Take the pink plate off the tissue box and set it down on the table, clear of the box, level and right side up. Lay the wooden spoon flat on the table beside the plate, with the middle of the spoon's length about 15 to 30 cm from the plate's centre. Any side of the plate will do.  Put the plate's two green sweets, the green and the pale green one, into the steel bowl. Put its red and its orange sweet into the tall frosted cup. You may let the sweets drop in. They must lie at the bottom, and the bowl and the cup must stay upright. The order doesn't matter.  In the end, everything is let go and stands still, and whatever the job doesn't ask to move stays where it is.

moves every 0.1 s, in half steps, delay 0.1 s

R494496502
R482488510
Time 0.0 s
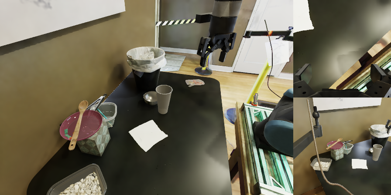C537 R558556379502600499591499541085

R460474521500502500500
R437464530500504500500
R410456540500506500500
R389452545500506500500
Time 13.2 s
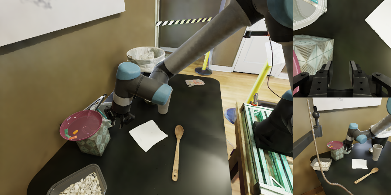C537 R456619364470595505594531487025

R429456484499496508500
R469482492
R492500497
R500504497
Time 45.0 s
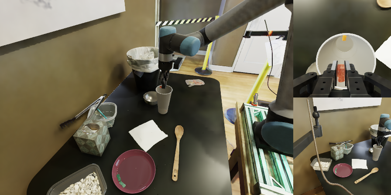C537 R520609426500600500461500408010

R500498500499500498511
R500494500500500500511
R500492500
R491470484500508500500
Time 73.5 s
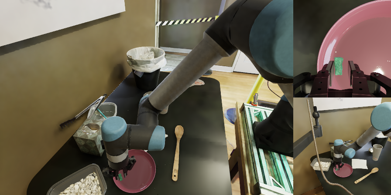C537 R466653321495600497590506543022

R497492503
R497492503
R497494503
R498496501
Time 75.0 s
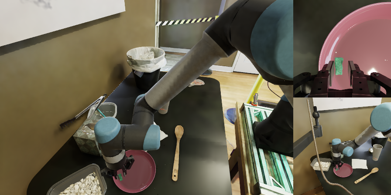C537 R466652322500600500590500544022

R508506501
R507506502
R507504502
R507504502
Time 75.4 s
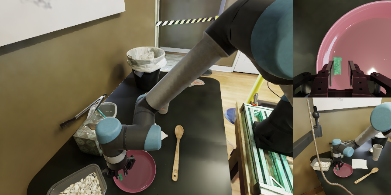C537 R467652322500600500590500544022

R505504503
R505504503
R505502503
R507502502
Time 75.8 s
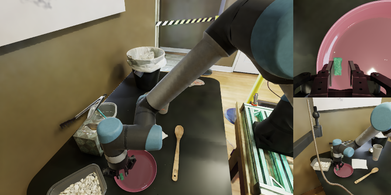C537 R468653322500600500590500544022

R504502502
hold
hold
hold
R501504502500500500478
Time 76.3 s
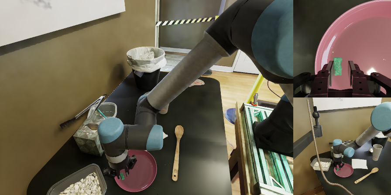C537 R468653322500600500590500544022

R501506502500500500478
R501504502500500500479
R503502500500500500490
R503504500500500500489
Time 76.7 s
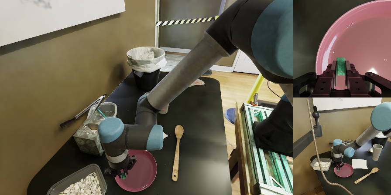C537 R468653323500600500590500544011

R502502499500500500489
R503472510
R507440520
R518420558
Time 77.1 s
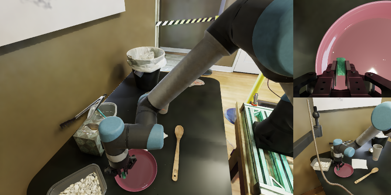C537 R469650324500600500590500544011

R524422587
R528424610
R527422609
R525430597
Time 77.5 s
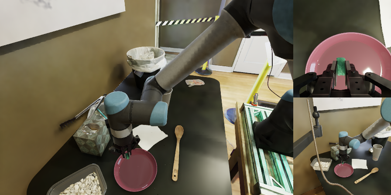C537 R473637339500600500590500544011

R523438586
R513464549
R505482522
hold
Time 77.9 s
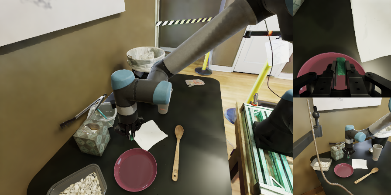C537 R476627352500600500590500544011

hold
R498500513
R498502549500496500490
R496508603500492500490
R500512657500490500490
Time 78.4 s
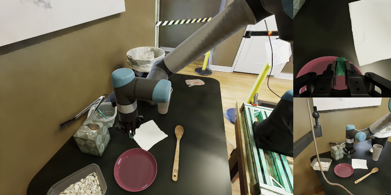C537 R476627358500600500589500545011

R510518699500488500490
R526520728500488500490
R545524743500486500490
R564524745500486500490
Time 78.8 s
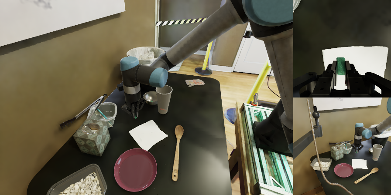C537 R479630394500600500586500551011

R579524735500484500490
R588522711500486500490
R585520677500488500490
R573518635500492500490
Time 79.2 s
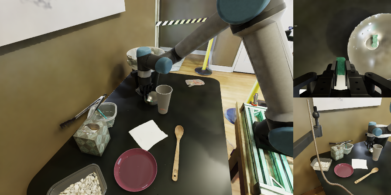C537 R494634435500600500581500559011

R547512586
R520508538
R503504510
R498504501
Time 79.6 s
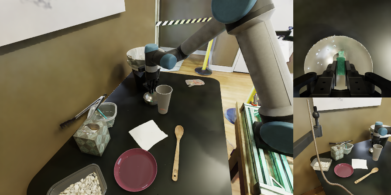C537 R502635449500600500579500561011

R497504500
R497504500
R499504498
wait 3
R499500498500500500540
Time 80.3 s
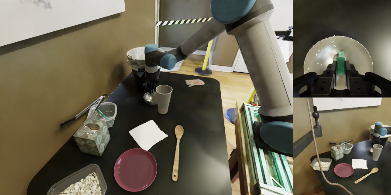C537 R502636449500600500579500561011

R500498500500500500540
R500496500500500500540
R500492500500498500540
R498462501500500500540
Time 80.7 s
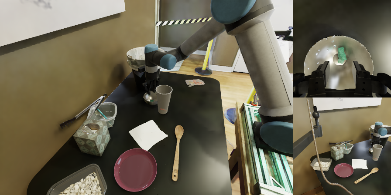C537 R502636449500600500579500561041

R498430501500500500538
R498394501500500500525
R498380501500500500513
R498382501
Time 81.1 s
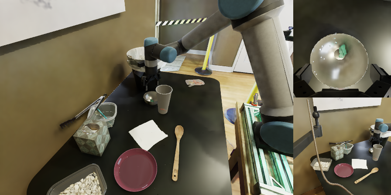C537 R502624449501600499579500561084

R498396501
R498438501
R498468501
R498492501
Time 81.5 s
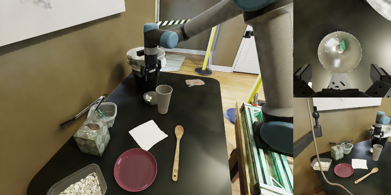C537 R502609449501600499579500561085

R500492500
R500492500
R500492500
R500496500
hold
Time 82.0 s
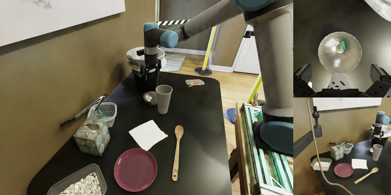C537 R502609449500600499579500561085

hold
hold
hold
hold
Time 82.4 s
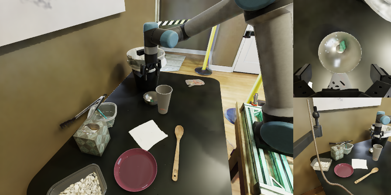C537 R502608449500600500579500561085

hold
hold
hold
hold
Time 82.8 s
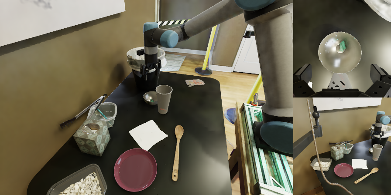C537 R502608449500600500579500561085

hold
hold
hold
hold
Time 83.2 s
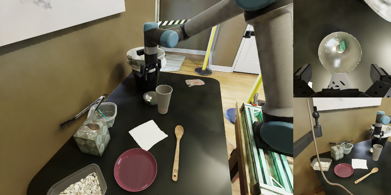C537 R501608449500600500579500561085

done
